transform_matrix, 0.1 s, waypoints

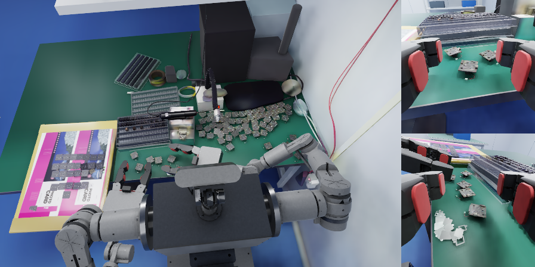R 397 170 83, 38 89 -26, 92 -36 12, 106. L 385 345 59, 95 -17 -25, -19 -98 -6, 106. Camera -160 24 1284, 50 -3 -87, -10 -99 -2
right matrix: -0.015 0.924 0.382 0.397 0.282 -0.362 0.888 0.170 0.959 0.121 -0.255 0.083; gripper: 0.106
left matrix: 0.231 -0.194 0.953 0.385 -0.109 -0.979 -0.173 0.345 0.967 -0.064 -0.247 0.059; gripper: 0.106

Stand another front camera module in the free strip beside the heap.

right matrix: 0.058 0.899 0.435 0.408 0.246 -0.435 0.866 0.164 0.968 0.057 -0.246 0.072
left matrix: 0.236 -0.193 0.952 0.385 -0.106 -0.979 -0.172 0.345 0.966 -0.061 -0.251 0.058
